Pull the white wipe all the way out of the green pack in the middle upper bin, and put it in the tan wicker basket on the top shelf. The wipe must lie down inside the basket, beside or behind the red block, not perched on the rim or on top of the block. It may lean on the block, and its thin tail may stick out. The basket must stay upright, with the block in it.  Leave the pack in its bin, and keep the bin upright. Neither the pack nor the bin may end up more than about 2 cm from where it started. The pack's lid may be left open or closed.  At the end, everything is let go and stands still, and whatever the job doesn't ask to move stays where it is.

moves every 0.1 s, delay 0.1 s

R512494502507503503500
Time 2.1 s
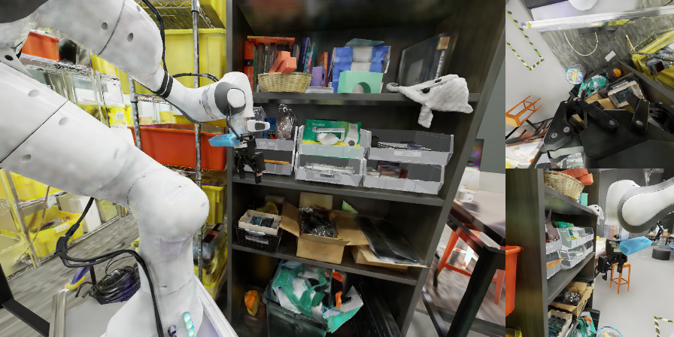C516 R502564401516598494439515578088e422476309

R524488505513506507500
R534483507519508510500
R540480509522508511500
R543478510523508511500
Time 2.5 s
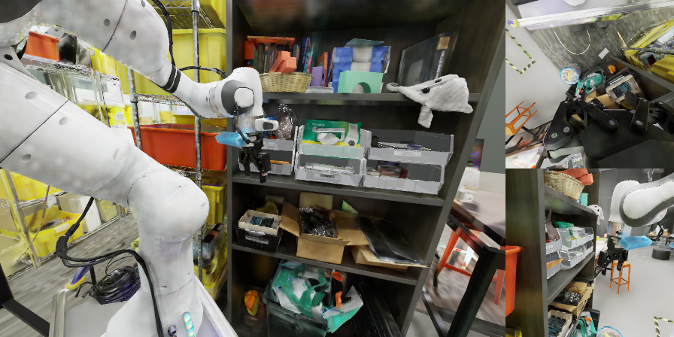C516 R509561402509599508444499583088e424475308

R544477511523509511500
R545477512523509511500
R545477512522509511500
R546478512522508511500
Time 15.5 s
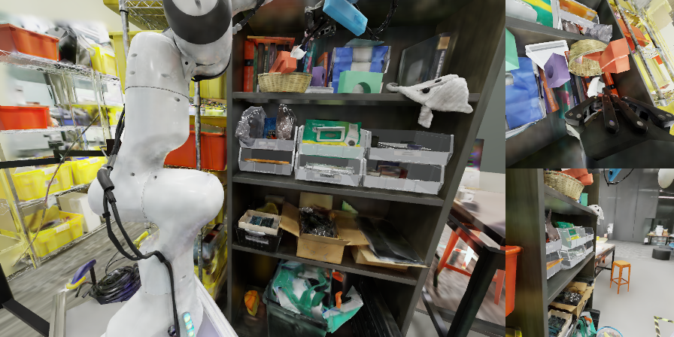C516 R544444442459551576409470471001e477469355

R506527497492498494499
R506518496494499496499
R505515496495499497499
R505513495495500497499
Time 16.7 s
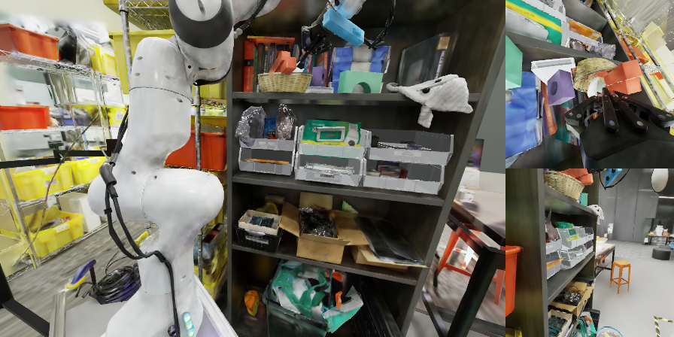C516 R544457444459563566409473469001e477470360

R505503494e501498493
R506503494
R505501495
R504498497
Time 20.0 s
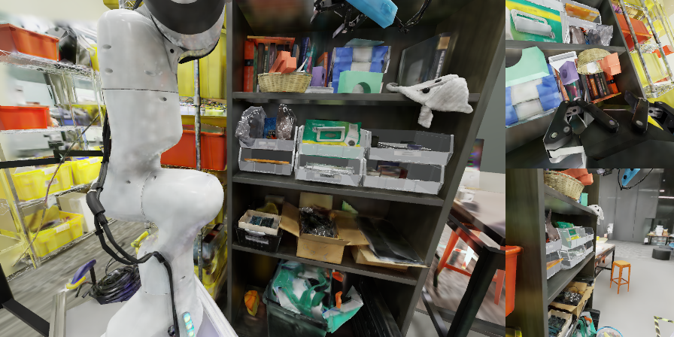C516 R553441423464541584408469475087e475466337

R500497493
R500498495
R501499498
hold
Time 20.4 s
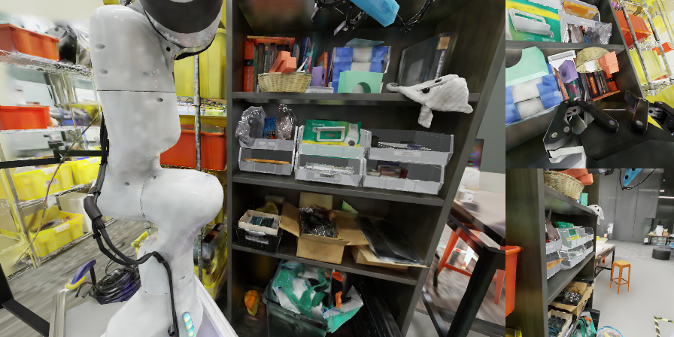C516 R552440421464539585409468475087e475466334

hold
hold
hold
R502501499
hold
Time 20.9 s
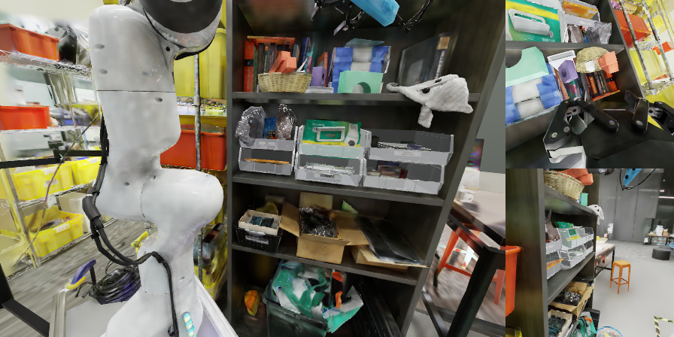C516 R552440421464539585409468476087e475466334

hold
hold
hold
hold
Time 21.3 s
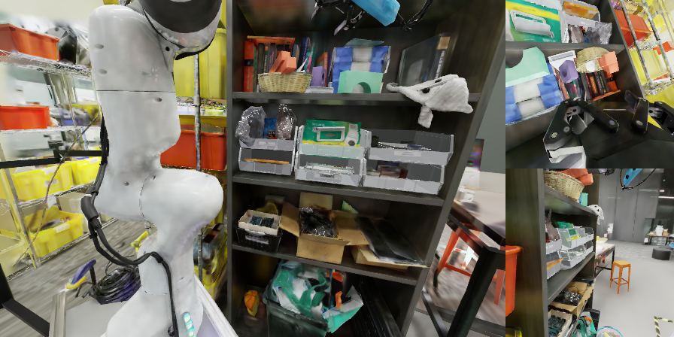C516 R553440421464539585408468476087e475466334

hold
hold
hold
hold
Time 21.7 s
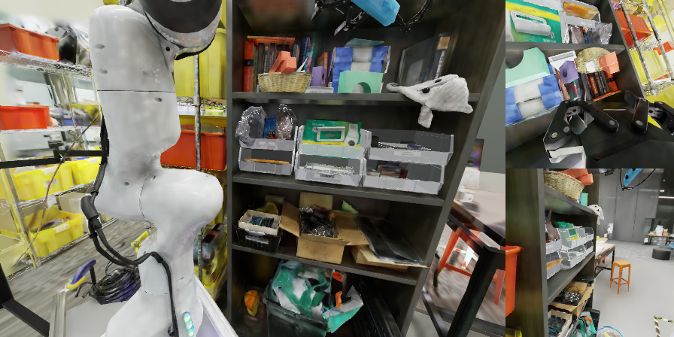C516 R553440421464539585408468476087e475466334

hold
hold
hold
hold
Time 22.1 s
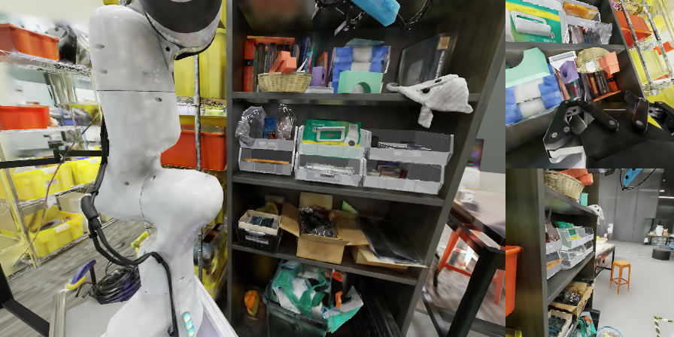C516 R553440421464539585408468476087e475466334

hold
hold
hold
hold
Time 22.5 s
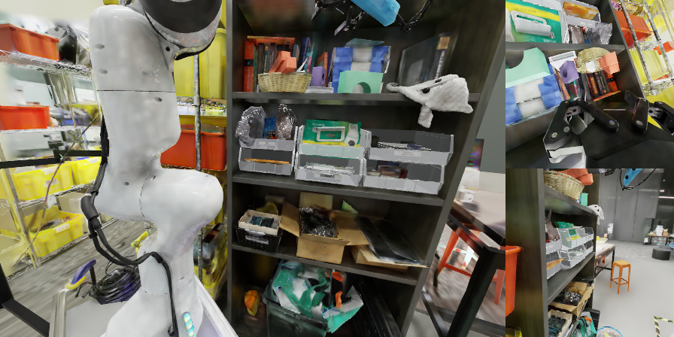C516 R553440421464539585408468476087e475466334

done
